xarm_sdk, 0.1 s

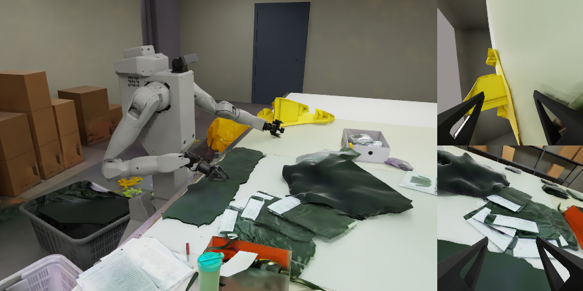R 442 -228 154, 93 4 -36, 14 -96 25, 89. L 504 1028 61, 51 81 -29, -18 -23 -96, 89. Camera 928 -1651 881, -32 88 -34, 94 34 0
right.set_servo_cartesian([442.0, -227.9, 153.5, 145.9, -63.9, 39.5])
right.set_gripper_position(838)
left.set_servo_cartesian([504.5, 1027.7, 60.9, -106.8, 1.9, -33.0])
left.set_gripper_position(845)

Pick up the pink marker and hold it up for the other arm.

left.set_servo_cartesian([492.0, 1018.7, 50.9, -108.1, 2.8, -33.6])
left.set_gripper_position(850)
